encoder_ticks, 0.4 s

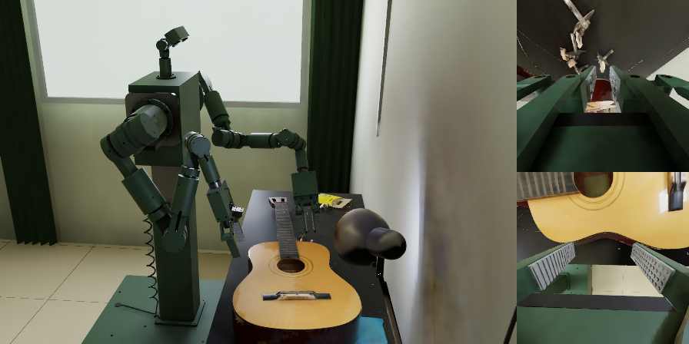R joints 123 -85 73 133 16 -145 -151, 323 -436 149, 31 1 -95, -1 -100 -1, 85. L joints -123 -127 108 -56 -14 68 -122, 534 -115 75, 15 -69 -71, 99 9 13, 22. Camera 522 -1773 891, -10 93 -34, 99 11 0
3449,1077,2882,3565,2227,394,330,85,648,603,3280,1413,1894,2822,655,22

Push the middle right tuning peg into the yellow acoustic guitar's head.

3449,1077,2882,3565,2227,394,330,85,642,604,3282,1427,1889,2814,652,23
